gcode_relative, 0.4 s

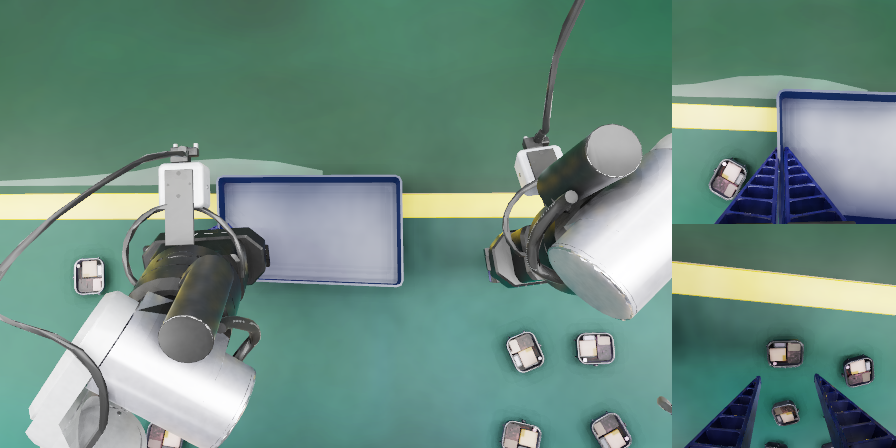R 326 -206 56, 0 0 -100, 14 -99 0, 56. L 368 145 57, 49 3 -87, 6 -100 0, 7. Camera 300 5 709, 11 1 -99, 0 -100 -1

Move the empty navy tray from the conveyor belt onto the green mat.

T2 G91 G1 X-40.1 Y-22.4 Z-0.8 A-0.2 B-0.4 C0.6 S0.0
